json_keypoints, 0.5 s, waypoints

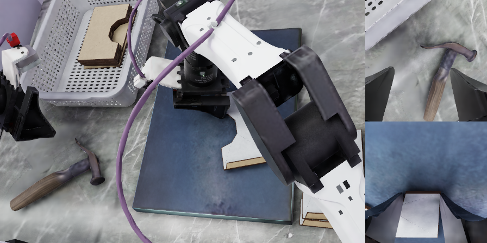R 367 7 41, -11 29 -95, 98 20 -5, 50. L 293 339 123, 35 -42 -84, -61 -78 14, 76. Camera -19 -189 717, 43 33 -84, 13 -95 -30
{"right": {"points": [379.4, -27.5, 155.2, 332.5, 0.2, 42.7, 400.9, 13.9, 39.3]}, "left": {"points": [251.5, 388.9, 224.0, 264.0, 301.2, 129.9, 322.2, 376.3, 116.6]}}

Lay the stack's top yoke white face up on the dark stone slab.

{"right": {"points": [379.6, -26.1, 158.0, 358.5, 5.9, 43.5, 385.5, 10.6, 43.1]}, "left": {"points": [200.9, 391.6, 188.0, 194.0, 296.6, 100.5, 265.7, 358.0, 81.2]}}
